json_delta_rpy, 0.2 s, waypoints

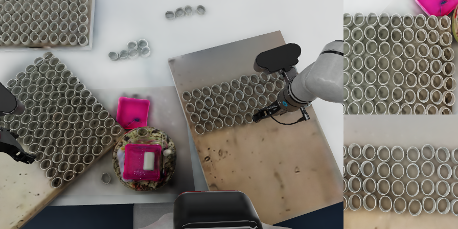R 310 -207 185, 0 0 -100, 27 -96 0, 64. L 240 424 235, 0 -1 -100, -74 -67 1, 65. Camera 125 62 973, 24 -1 -97, -4 -100 0

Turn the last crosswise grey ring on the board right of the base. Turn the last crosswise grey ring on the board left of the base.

{"right": {"position": {"x": -3.9, "y": -10.3, "z": 2.0}, "rotation": {"roll": -0.5, "pitch": 0.2, "yaw": -0.3}, "grip": 1.00}, "left": {"position": {"x": -9.8, "y": 5.9, "z": 5.0}, "rotation": {"roll": 0.5, "pitch": 0.3, "yaw": 0.6}, "grip": 1.00}}
